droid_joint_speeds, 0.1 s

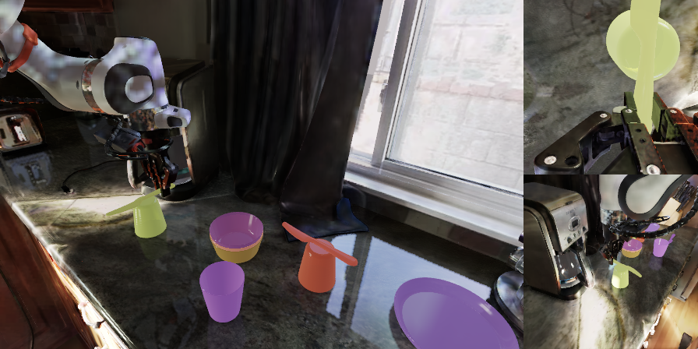R joints 1 9 19 -123 -5 133 21, 528 190 95, 1 0 -100, -3 100 0, 20. Camera 213 -407 479, 67 57 -47, 66 -75 1

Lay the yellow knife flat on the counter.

[-0.04, -0.23, -0.02, -0.07, 0.11, -0.19, -0.71, 1.00]
